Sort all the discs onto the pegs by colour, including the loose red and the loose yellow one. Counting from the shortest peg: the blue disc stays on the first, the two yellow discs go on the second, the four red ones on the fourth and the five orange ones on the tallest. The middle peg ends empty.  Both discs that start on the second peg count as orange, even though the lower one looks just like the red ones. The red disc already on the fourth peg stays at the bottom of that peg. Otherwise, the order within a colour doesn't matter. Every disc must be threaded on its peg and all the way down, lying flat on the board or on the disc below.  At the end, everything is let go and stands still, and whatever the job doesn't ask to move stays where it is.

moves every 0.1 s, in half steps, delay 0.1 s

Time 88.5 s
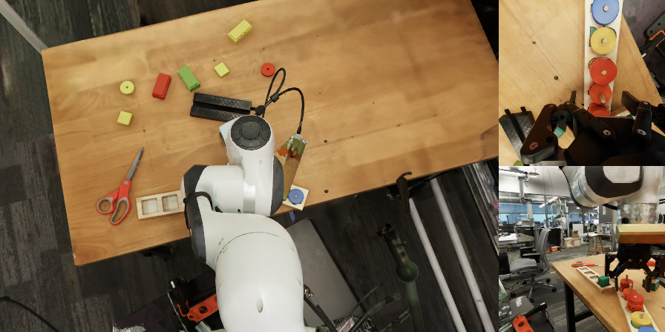C575 R501773313501600501467501406072e505637220

R498502495
R498502495
R497500496
hold
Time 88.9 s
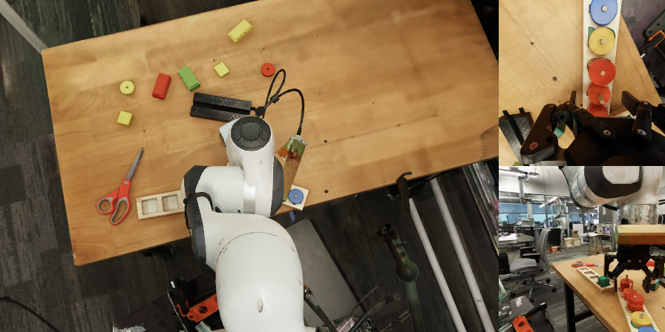C575 R501774312501600500466500406072e506637220

hold
hold
hold
R499500502500500500460
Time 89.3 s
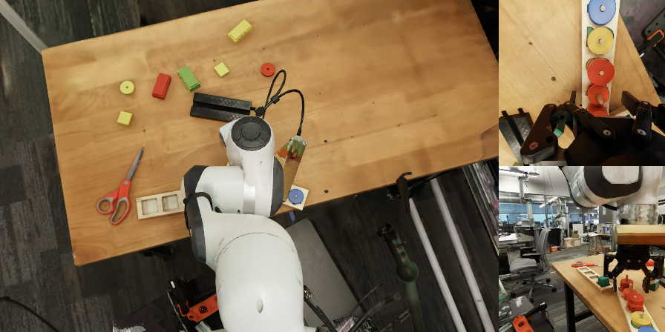C575 R501773312500600500466500406072e506637220

R499500502500500500460
R502500501500500500460
R502500501500500500460
R502500501500500500460
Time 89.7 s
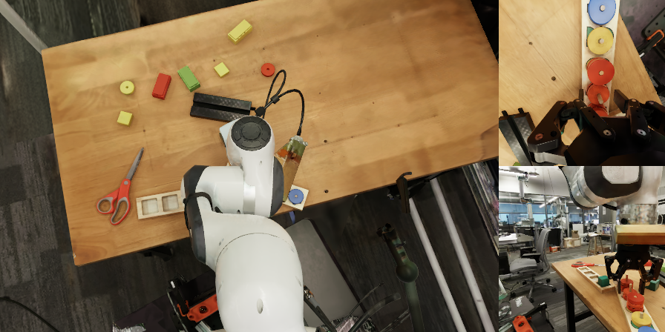C575 R501773312500600500466500406041e506637219

R502500501500500500460
R502500501500500500465
R502500501500500500466
R502500501500500500465
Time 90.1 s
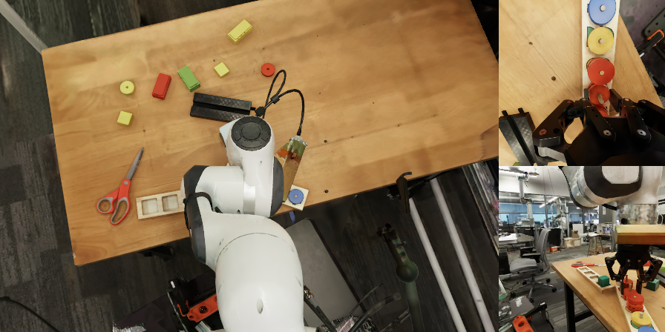C575 R501773312500600500466500406035e506637219

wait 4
R502490501
R503480502
R503462502
R503446504
R503436504
R503430504
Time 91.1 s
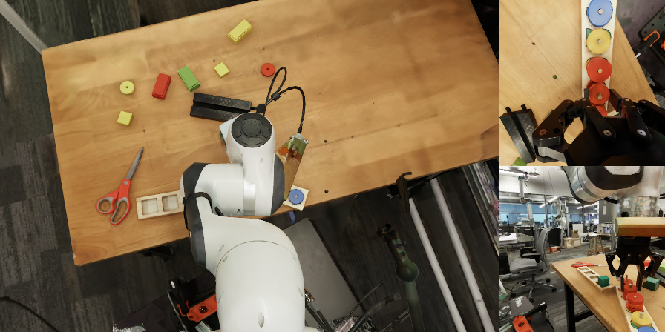C575 R501768312500600499466499406035e506637215

R503440502
R503450502
R480470507506500501490
R455486511509500500490
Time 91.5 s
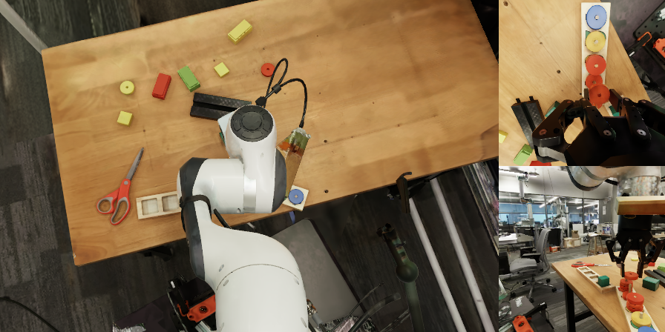C575 R501760313500600501466500406035e506637209

R443496512515500502490
R440502512520502502490
R458514509521504500490
R477522503521504500490
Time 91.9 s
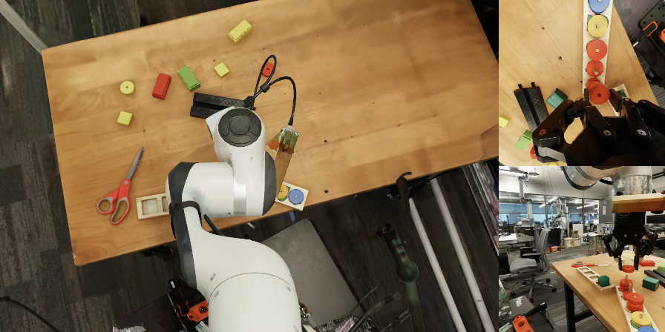C575 R493759315498600507468506405035e506637207

R491522500516506500490
R495520497511506501490
R494512499507506499490
R495506502504504500490
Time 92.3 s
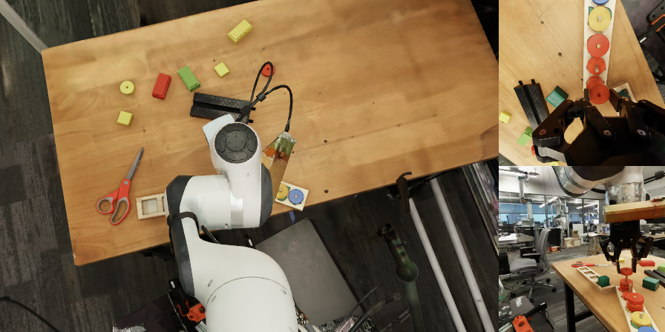C575 R493762314498599511468510406035e506637206

R494504503504504500490
R494502503504504500490
R494502503504504500490
R494502503504504500490
R492502502
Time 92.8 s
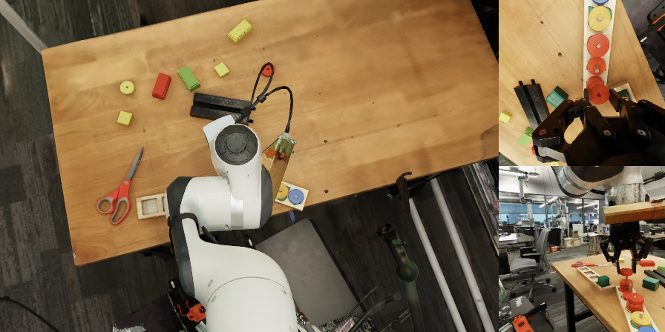C575 R493762314498599512467511406035e506637206

R493502501
R496502500
hold
hold
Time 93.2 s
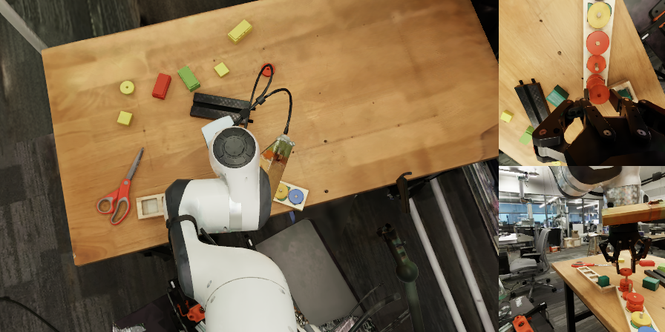C575 R492762314498599514466512407035e506637206

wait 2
R500504504
R498508508
R497510510
R497512510
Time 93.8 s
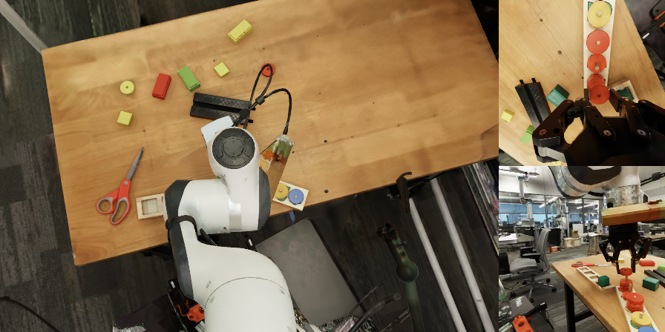C575 R491762315498599514466513407035e506637206

R500512509
R500512509
R501512507
R501510507
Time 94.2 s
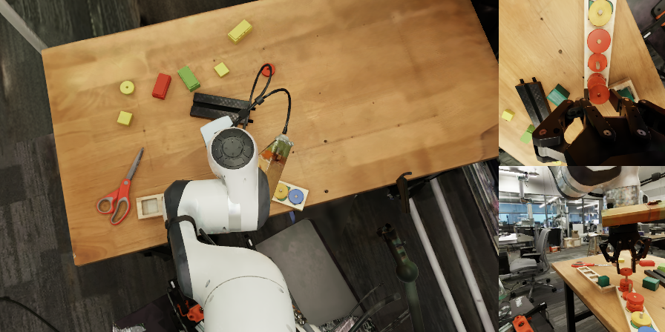C575 R491762315498599515466513407035e506637206

R501510507
R502510505497498498490
R500510504492498498490
R501512503486498497490
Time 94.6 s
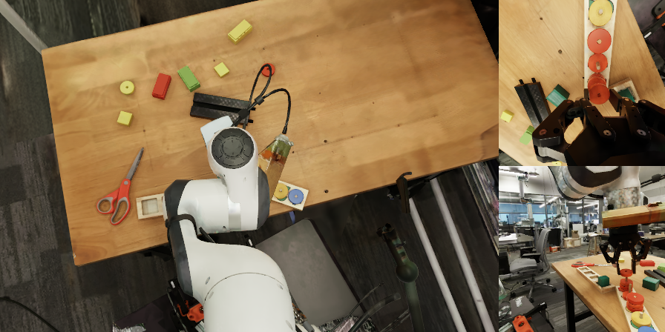C575 R491763316498599514466513407035e505637208

R502514501480498495490
R503514502478500495490
R506512506478500495490
R509512505481500496490
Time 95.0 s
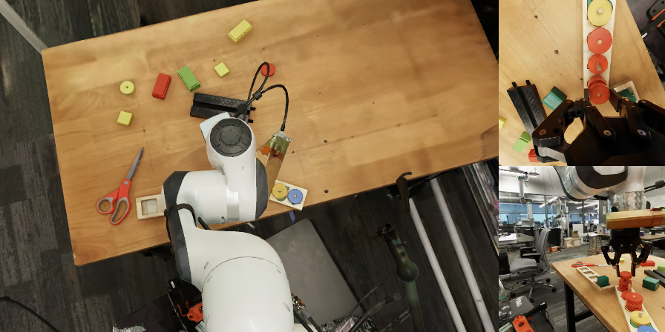C575 R491766315498600507466506406035e505637213

R511514504487498495490
R512514502491498495490
R513510501493498496490
R513504501496498495490
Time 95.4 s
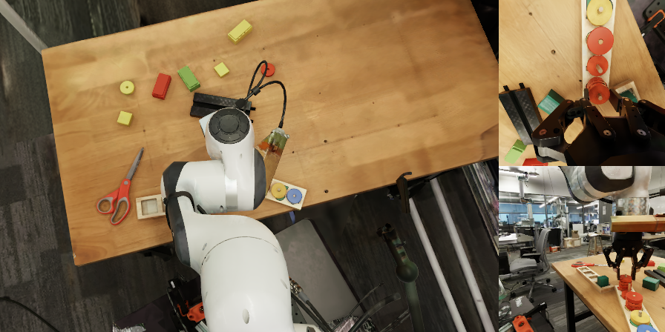C575 R490768316498600502466501406035e504637218

R514504499496498495490
R514502499
R514502499
R514502499
R514502499
R514502496
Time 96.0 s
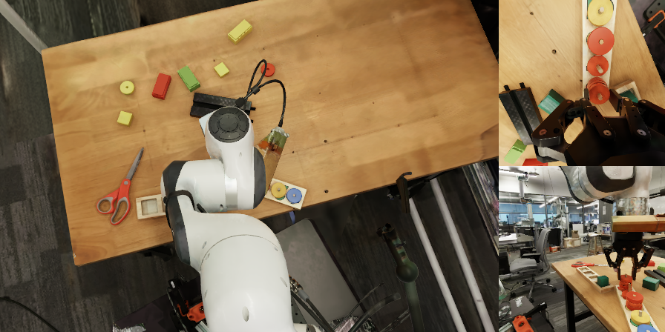C575 R490768316499600502467501406035e504637219

R511502497
R509502496
R507502495
R506502494
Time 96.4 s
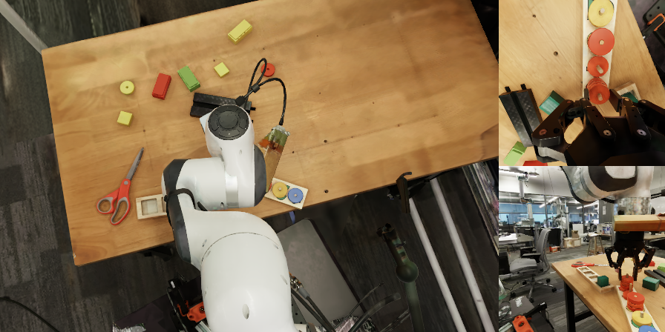C575 R491768316500600501467501406035e504637219

R503502495
R503502495
R500502496
R500502496
R500500496499502502537
R500500496499502502538
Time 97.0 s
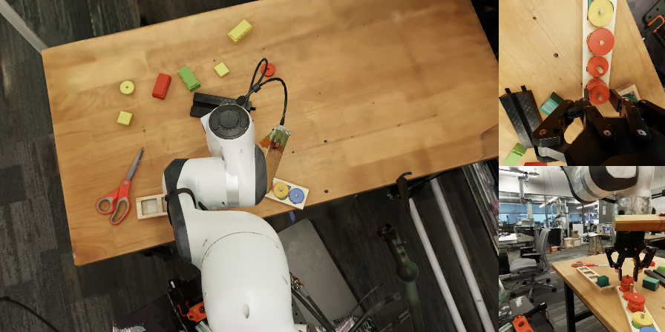C575 R492768316500600500467500406035e504637219

R514488492499500502538
R525474491502500501529
R557470484503500502520
R584470476506498501511
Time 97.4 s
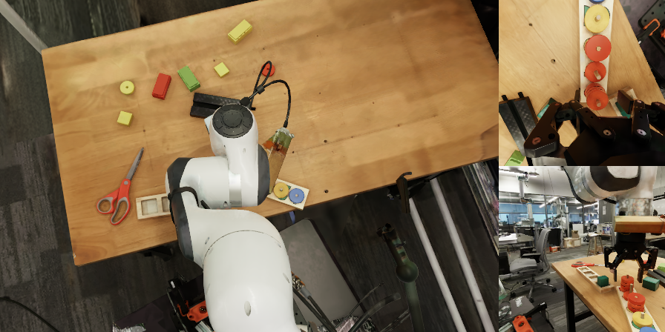C575 R495769314501600497465498406070e505637219

R594478472506496501500
R589486467507496504500
R556496474507494504500
R528504483507494504500
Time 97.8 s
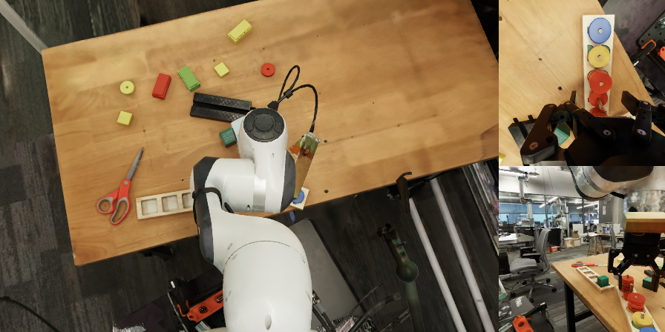C575 R510769311501600496464497407072e506637216

R507506492508494502500
R496508500509494500500
R495504504511494501500
R496500507511494501500
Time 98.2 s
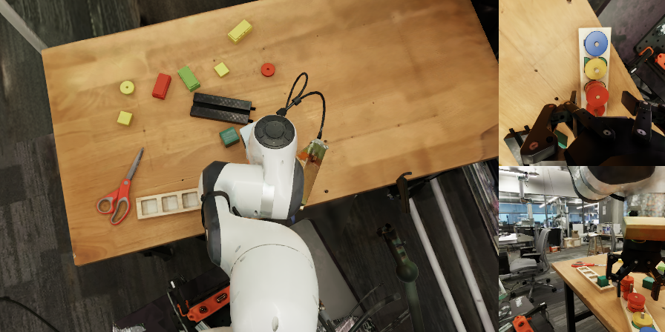C575 R511771308501600496464497407072e506637216

R495496509508494502500
R494494510508494502500
R496492511508494502500
R496492511508494502500
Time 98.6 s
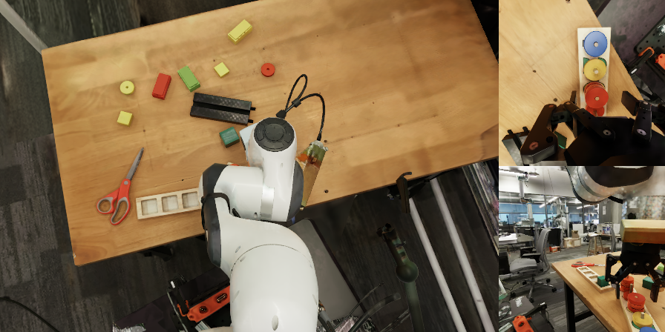C575 R511772308501600496464497407072e506637216

R495492509508496502500
R495494504505498503500
R496494500
R495494497
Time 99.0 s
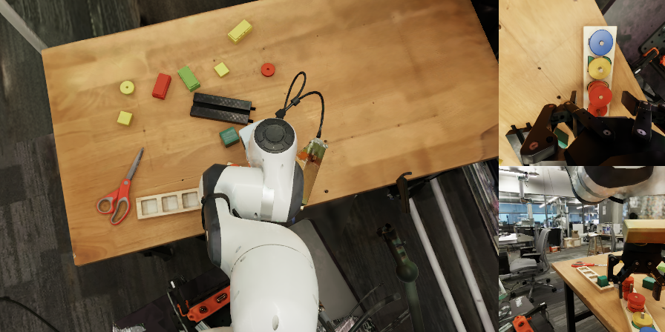C575 R511771310501600499466499406072e507637215

R493494496
R493496496
R494498499
hold
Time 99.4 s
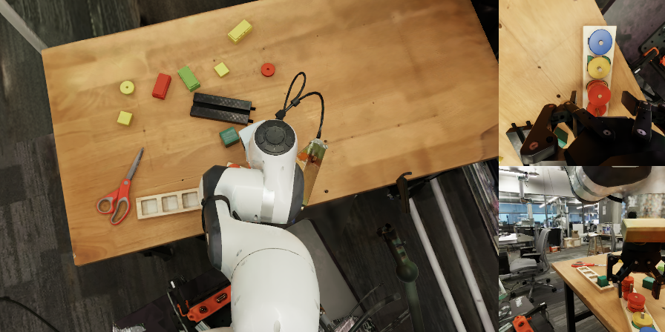C575 R511771309500600500467500406072e507637214

hold
hold
hold
hold
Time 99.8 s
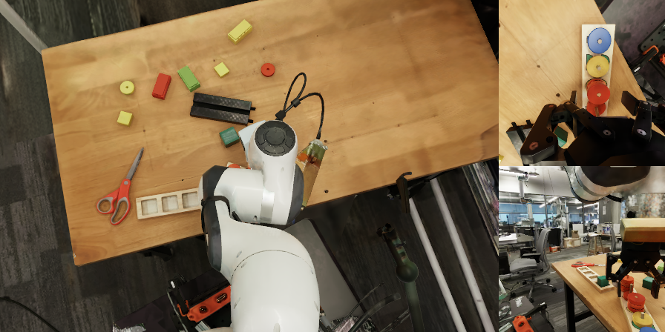C575 R511771309500600500466500406072e507637214

R502502501500500500460
R502502501500500500460
R502502501500500500460
R500502500500500500460
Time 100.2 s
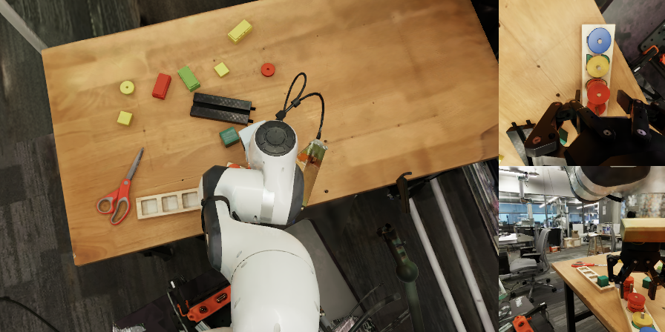C575 R511771309500600500466500406050e507637214

R500502500500500500460
R500502500500500500460
R500502500500500500464
R500502500500500500464
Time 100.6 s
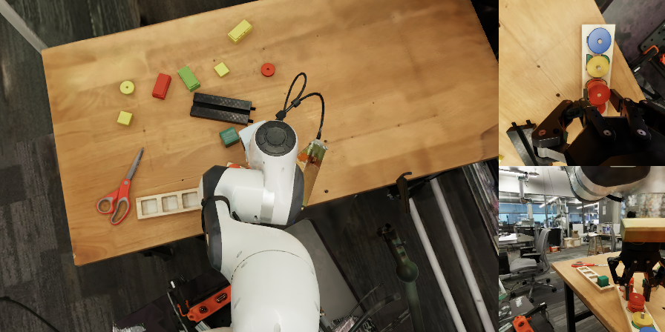C575 R511771309500600500466500406037e507637214

R500502500500500500464
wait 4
R500492500
R501480498
R501464498
R501448498
R501440498
R501438498
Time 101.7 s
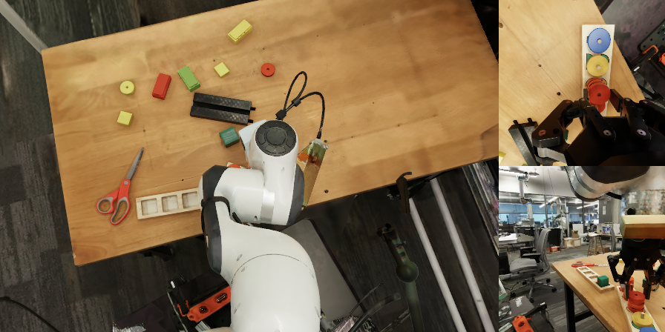C575 R511768310499600501466501406037e507637211

R476450502503500499490
R453464506507500499490
R442476506512500500490
R442484505515502497490
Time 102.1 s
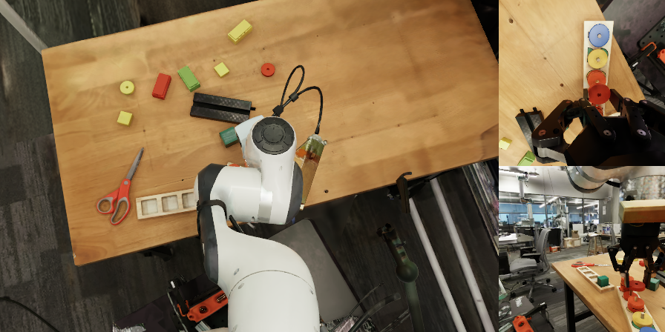C575 R506763311499600504468503405037e507637207

R462498499517504498490
R480508495519504499490
R492510493513506501490
R497506494507506499490
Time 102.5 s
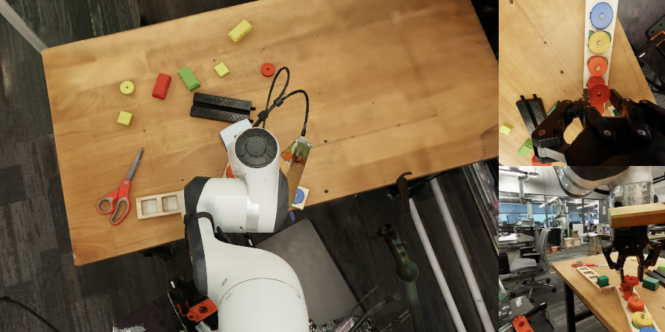C575 R502765312499599512468511406037e506638205

R496498495504504500490
R497492498
R497492498
R497492498
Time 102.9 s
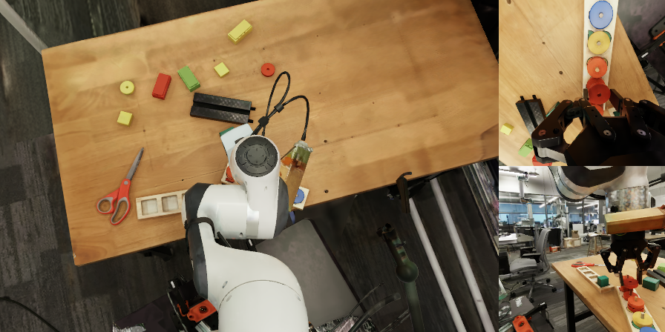C575 R502766312499599513468512406037e506638205

R497492498
R497492498
R497494498
R497496498
R499498497
